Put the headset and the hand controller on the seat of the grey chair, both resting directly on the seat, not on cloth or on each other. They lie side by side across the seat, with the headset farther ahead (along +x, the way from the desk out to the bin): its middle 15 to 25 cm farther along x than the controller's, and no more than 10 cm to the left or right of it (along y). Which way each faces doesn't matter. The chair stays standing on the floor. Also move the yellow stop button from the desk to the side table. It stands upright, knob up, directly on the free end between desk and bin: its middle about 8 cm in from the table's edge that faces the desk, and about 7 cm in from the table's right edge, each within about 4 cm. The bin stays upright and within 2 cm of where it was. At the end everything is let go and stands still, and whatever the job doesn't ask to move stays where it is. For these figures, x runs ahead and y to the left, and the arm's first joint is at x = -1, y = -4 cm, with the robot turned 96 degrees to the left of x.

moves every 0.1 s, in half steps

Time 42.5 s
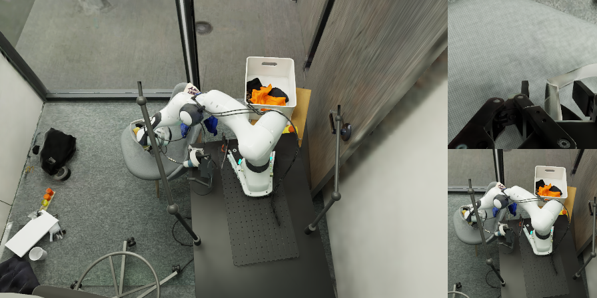C563 R372926468452587493445477580049e472788446

hold
hold
hold
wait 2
R524458503
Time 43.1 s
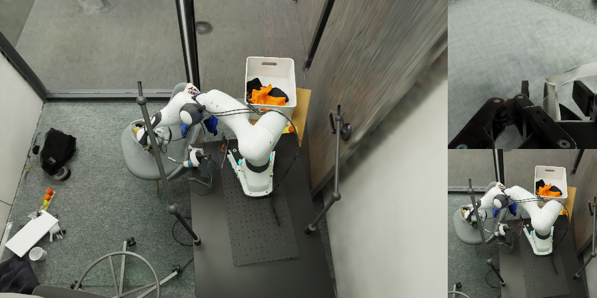C563 R372926468452587493446477581049e472787447

R548418506
R565382502500486500517
R577358494499472498517
R575366480499458498515
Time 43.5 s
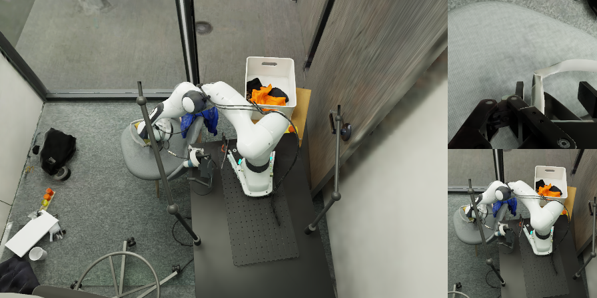C563 R376913471449586491443474578062e476777455

R573384469502448499506
R569404454500440497500
R563420451500438497500
R559424452500438500500
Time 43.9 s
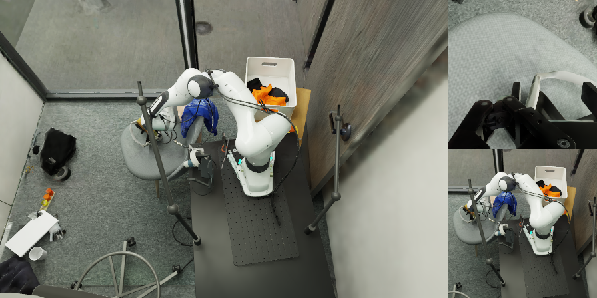C563 R381900468451585480426471560066e483762462

R557424456500438500500
R555422460500440500500
R555422463501440502500
R554422464501440502500
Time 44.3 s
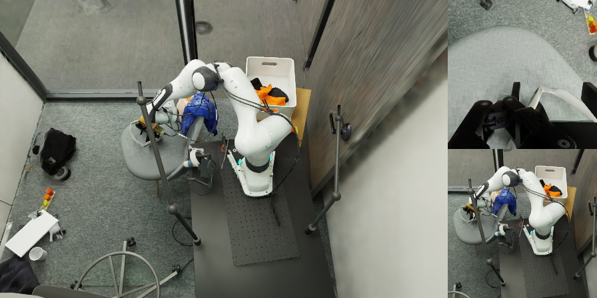C563 R385890463456583467413468537066e489754464

R555422463501440502500
R557424465503440500500
R557426465503440500500
R562428462503440500500
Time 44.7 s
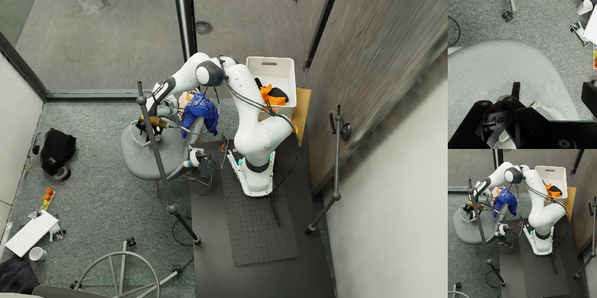C563 R388881459462582458407465514066e493747465

R567432461500440500500
R573436459500440500500
R577438458500440500500
R583442455499440498500
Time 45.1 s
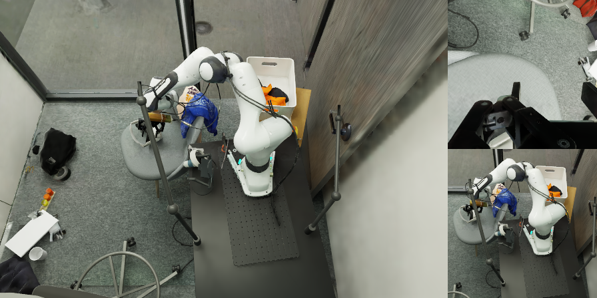C563 R395872453475581447409461485066e497741465

R587444451499440498500
R593446449499440498500
R598448448499440498500
R600450448497440497500
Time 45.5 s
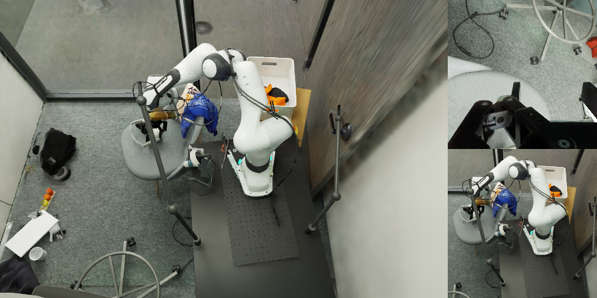C563 R404865445489579440418459460066e500736464

R602450449497440497500
R603450451499442498500
R603450451499442498500
R603450451499442498500
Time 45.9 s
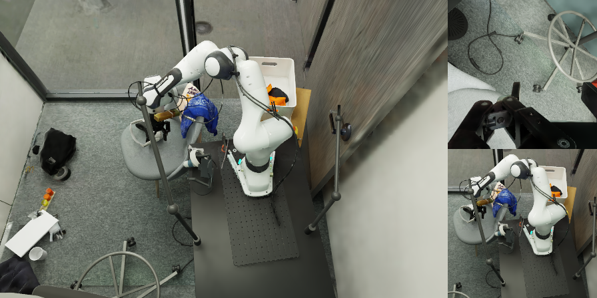C563 R414859436505577436433455441066e502731462

R603450454499440498500
R601450455499440498500
R603450457499440498500
R604452458499442498500
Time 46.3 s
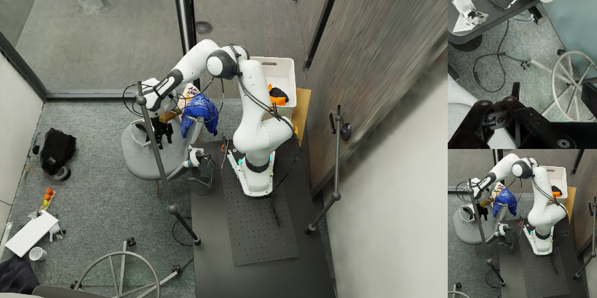C563 R423853429520575437450452427066e503727460

R602452459500442500500e512436450
R583464476502458499500e509446455
R577464482503460497500
R574466484504460499500
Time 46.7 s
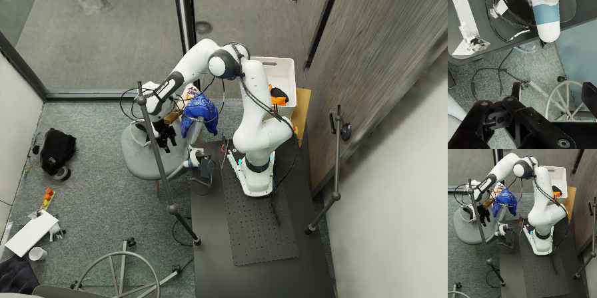C563 R433848422533574441471449419066e504722456

R571468484504460499500
R557474490506470498500
R553476494506474498500
R550478499505476496500
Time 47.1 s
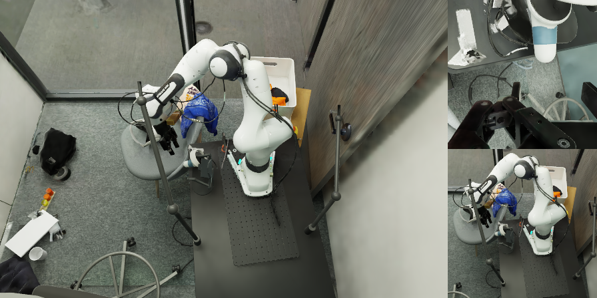C563 R438845418539574445482447417066e504719454

R548480501505478496500
R545482501505480496500
R544482502506480498500
R541482502506482498500
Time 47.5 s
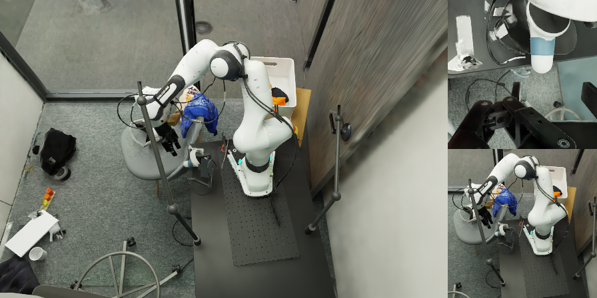C563 R441844416543573447489446416066e505717452

R542480503507482496500
R541480504507482496500
R536484508507486496500
R532486512507490496500
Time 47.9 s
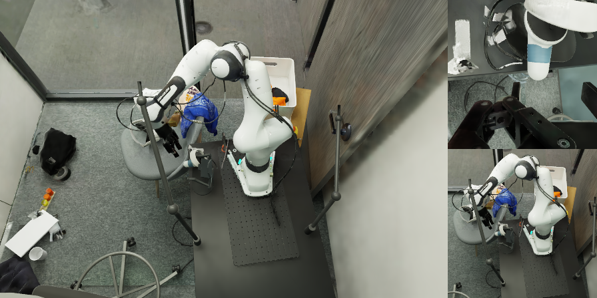C563 R443842414545574450493447416066e505716451

R529490515506492495500
R526490515506492495500
R524490516505494496500
R523492514505494496500
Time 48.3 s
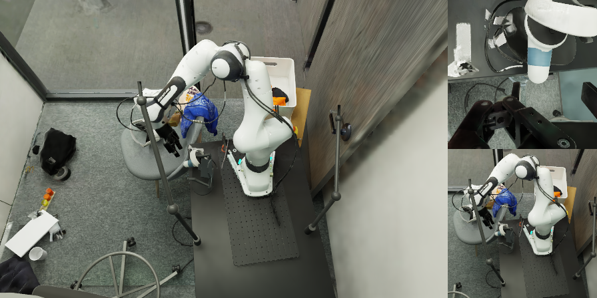C563 R445842414547573451494447416066e505715450

R520492514506494498500
R515496511506496498500
R509498508
R504500505
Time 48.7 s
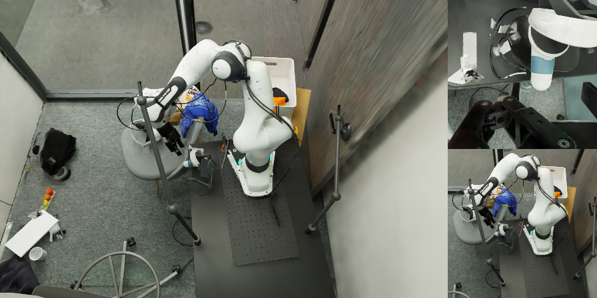C563 R447841416548574453495449414066e506713449

hold
R499502498
R496502495
R496502495
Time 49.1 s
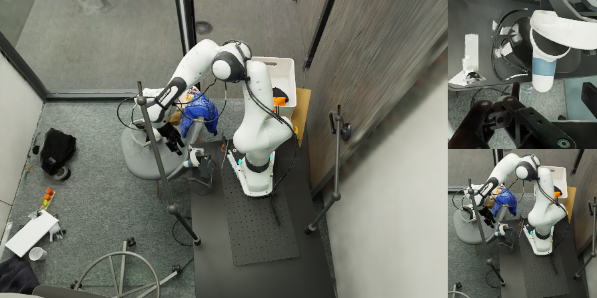C563 R447841416549574454495450414066e506713448

R496502498
R496502498
R496502498
R496500498
R496500498
R506524482
R514544464496502501500
R516550460
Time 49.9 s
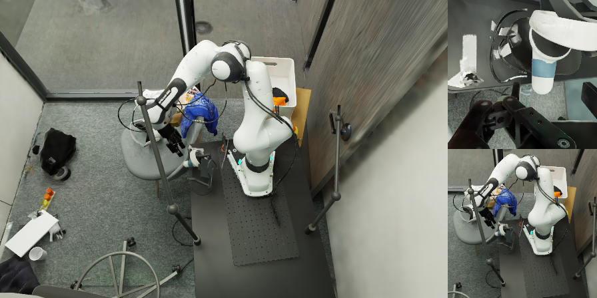C563 R449843415549574454496449414066e505714448

R517558456
R516556460
R515554466
R511542472
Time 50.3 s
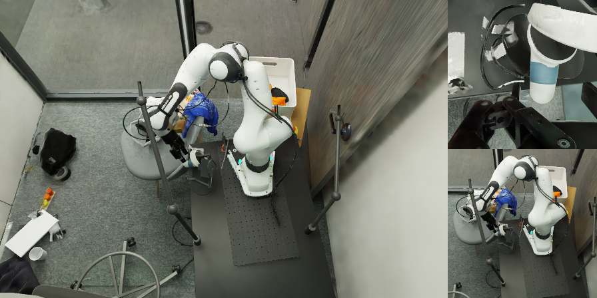C563 R452849410550573453496447415066e504716449

R509536477
R507532481
R506530482
R506530482
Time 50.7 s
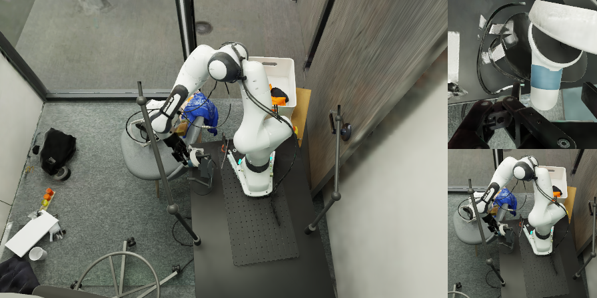C563 R454852408549573452496447415066e503717450

R506528482
R506528482
R506528482
R503524485
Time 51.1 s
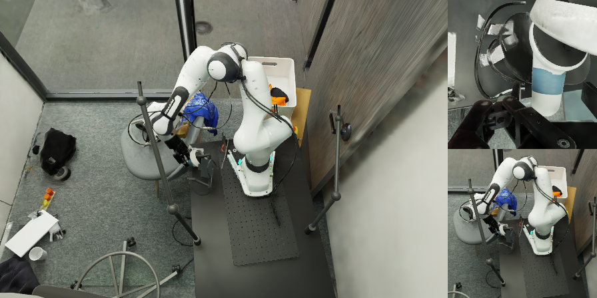C563 R455854406550573452496447415066e502717450

R500520487
R497516490
R495514491
R497512490
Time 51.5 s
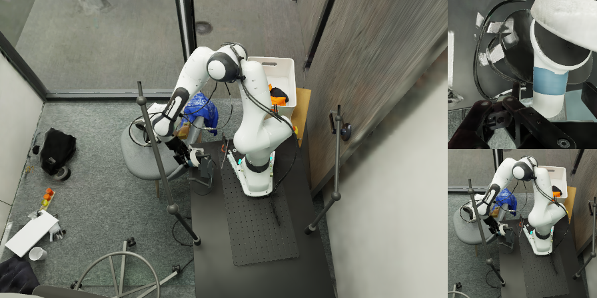C563 R455856406549573453496448415066e502718451

R498508491
R499504496
hold
hold
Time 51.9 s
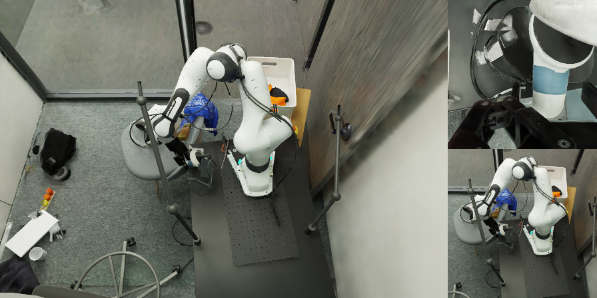C563 R455857405548573452495448415066e502719452

hold
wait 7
R498496501500500500460
R498496501500500500460
R500498503500500500460
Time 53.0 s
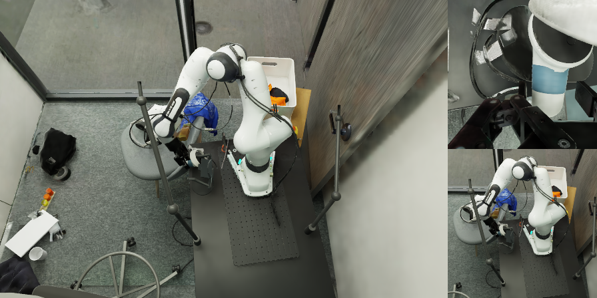C563 R455857405548573452495448415050e502719452

R500498503500500500460
R501498502500500500460
R501498502500500500464
R500498500500500500465
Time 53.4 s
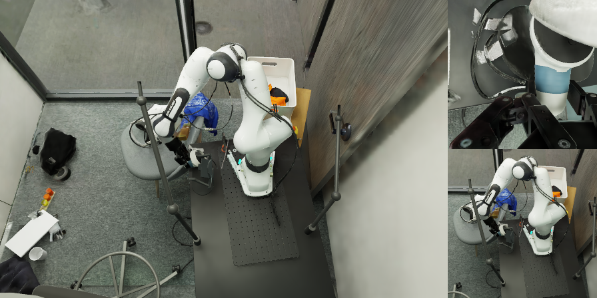C563 R455857405548574452495448415035e502719452

R500498500500500500465
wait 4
R494486500
R489474499
R467472499
R452472496
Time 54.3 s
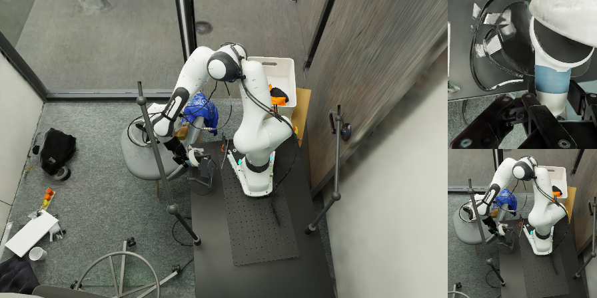C563 R452855405547575453496448414035e502718451

R431478493
R418484491498500494490
R426492485496500493490
R432502485495502491490
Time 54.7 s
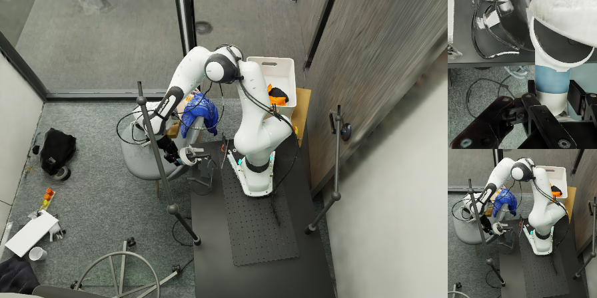C563 R441851405546577455497450413035e498720450

R441508487493502492490
R450512491493502492490
R458512491493502492490
R465512493495502491490
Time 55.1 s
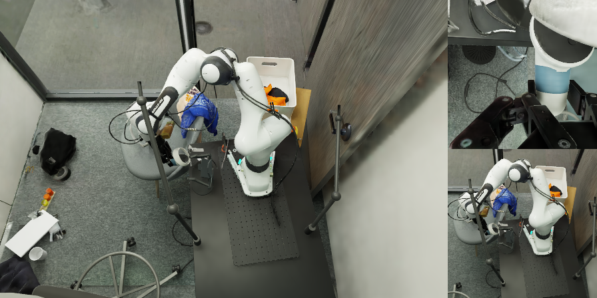C563 R434851405545576454497449414035e495723451

R472512492495500491490
R476512494496500493490
R479512494498500491490
R480512496498500491490
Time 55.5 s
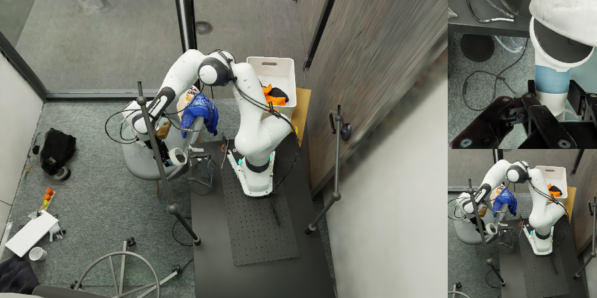C563 R429851404545576453496449414035e492726451

R482512497498500491490
R486512496498498491490
R492512497498498491490
R497512497499498493490
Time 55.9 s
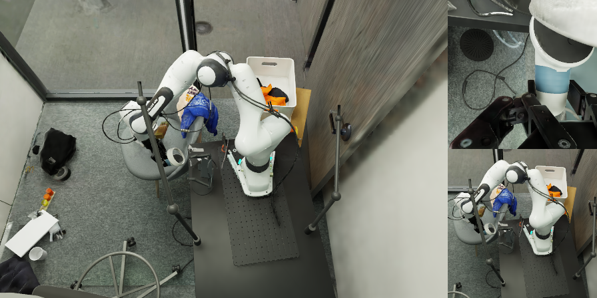C563 R427851404546575453496449414035e491727451

R502514499499500493490
R504514499499500493490
R504514499499500493490
R503512497498498494490
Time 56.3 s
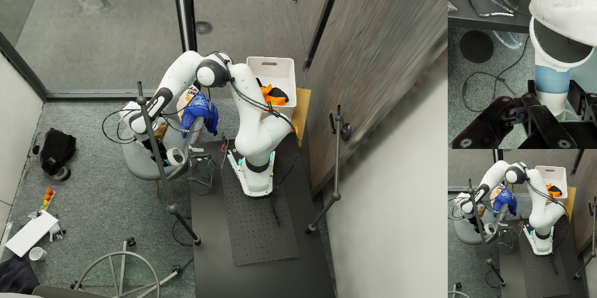C563 R428852404547574453495449414035e490728451

R500508497
R499504498
hold
hold
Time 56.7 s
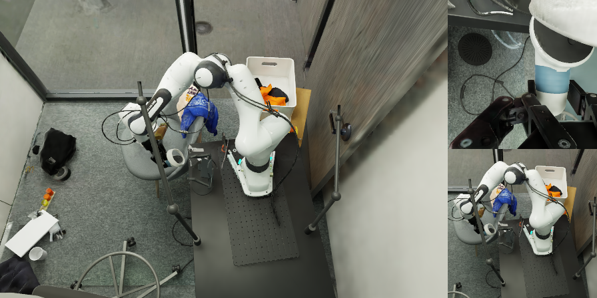C563 R427853404549573452495448415035e488730451

hold
hold
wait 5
R481514514505494509490
R458530528509486516490
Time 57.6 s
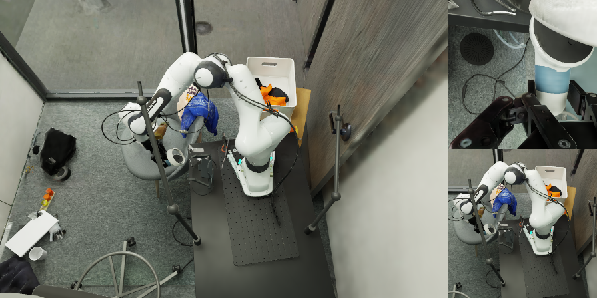C563 R427853405549574454497449414035e488730451

R442542534511484522490
R427554534511480525490
R418562534511480528490
R418564531508480528490
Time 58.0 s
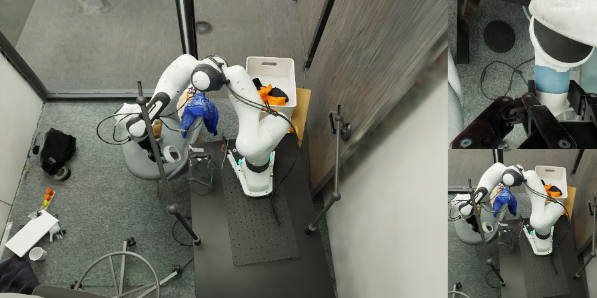C563 R419859412545582465511456411035e485732449

R417566532508480528490
R415568536509478529490
R418566536508480528490
R417566535509478529490
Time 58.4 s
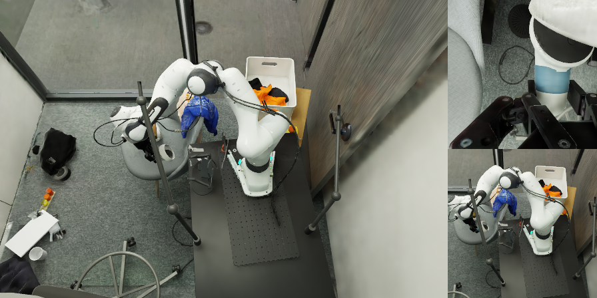C563 R409867418537589475525464410035e481737447

R415568536509478529490
R418566534508478528490
R420568532508478528490
R418572534508478528490
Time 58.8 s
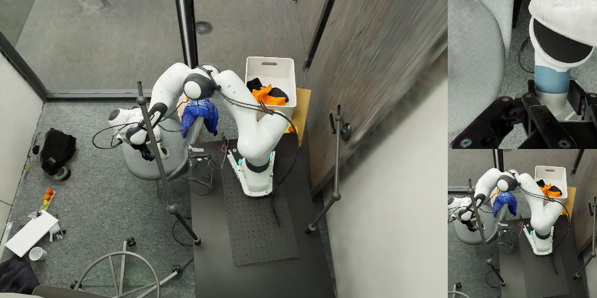C563 R399874424529595485538474411035e477742446

R420574532509478529490
R421580531508478528490
R423586530508478528490
R424588528508478528490
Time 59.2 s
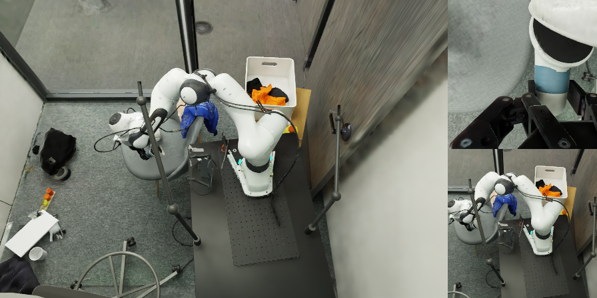C563 R390884430518598493550485415035e473749445

R427594526508478528490
R433598523507480526490
R436602521507480526490
R442606518507482523490
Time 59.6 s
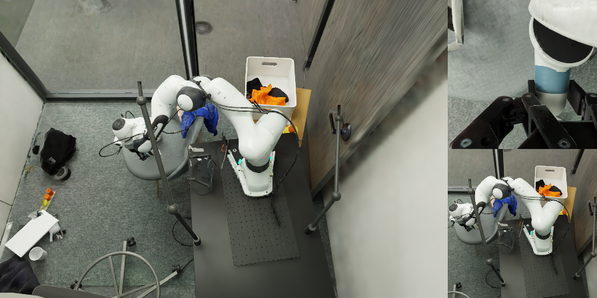C563 R383894434509600499558494419035e470756444

R446608514505482522490
R449610512505484522490
R453612509504484520490
R455614509504484520490
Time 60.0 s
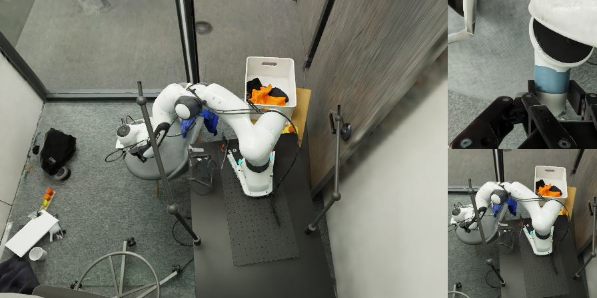C563 R378910438501600504565503424035e467769441

R457612508504484520490
R464584504502488517490e489582472
R467578502503490516490e492578470
R467570502502492514490
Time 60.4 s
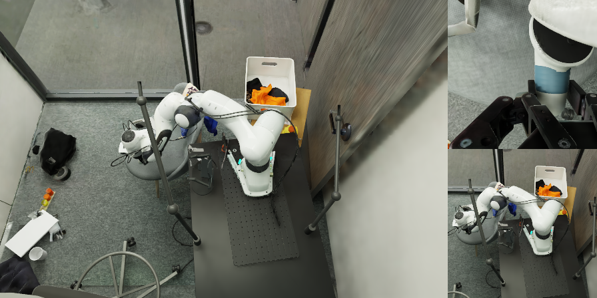C563 R375921440495600507568508428035e466780438

R469564501500492513490
R472560498499492514490
R479556497499494511490
R483552496498496510490
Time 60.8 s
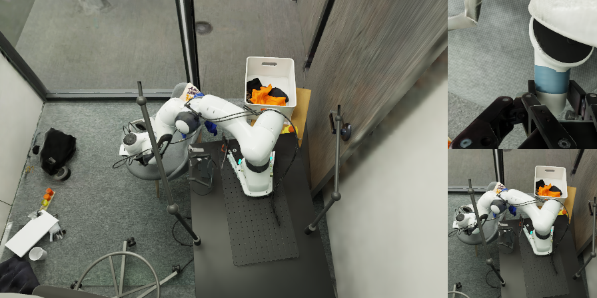C563 R373928440493599508570511430035e466787436

R485546495497498508490
R486540493497498508490
R488538492497498508490e500540476
R489536491497498508490e499538474
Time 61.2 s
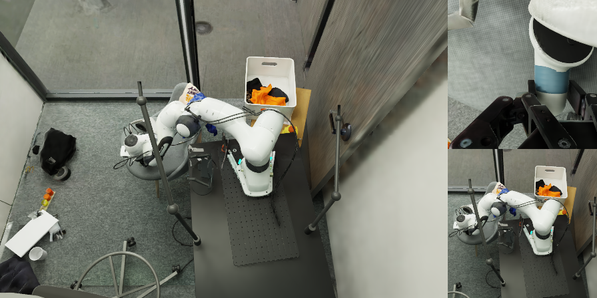C563 R373931441492599509570512430035e466791434

R488536489495498507490
R488530489495498507490
R489524491495500507531
R492522494497500505531
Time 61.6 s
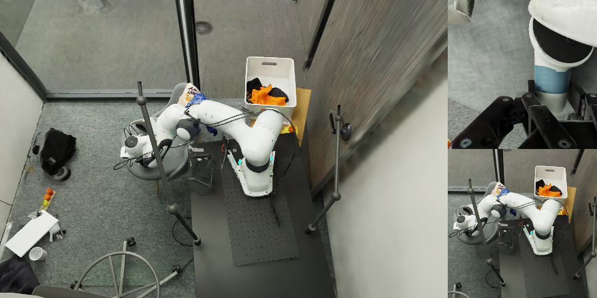C563 R372933441491599509571512430039e466793432

R495518494497500505531
R496518493497500505524
R499520490495500504516
R501520492495500504507
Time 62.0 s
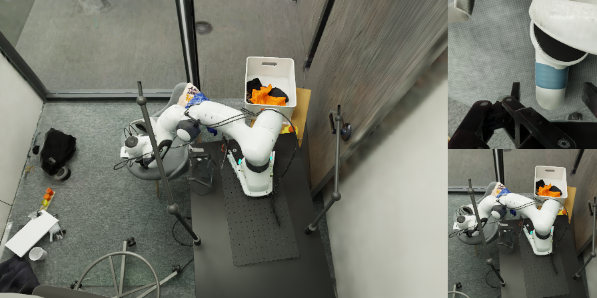C563 R371934440490599508570513430067e466794432

R500516494
R499508498
hold
R497496500
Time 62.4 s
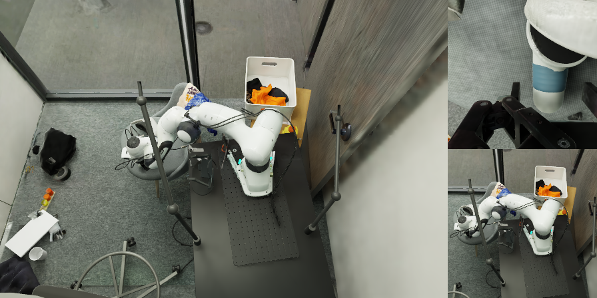C563 R371936440489599507570513430067e466796431

R497496500
hold
hold
R504498499
R504498499
R504498499
R504498499
R504498499
R504498499
R504498499
R504498499
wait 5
R501456502
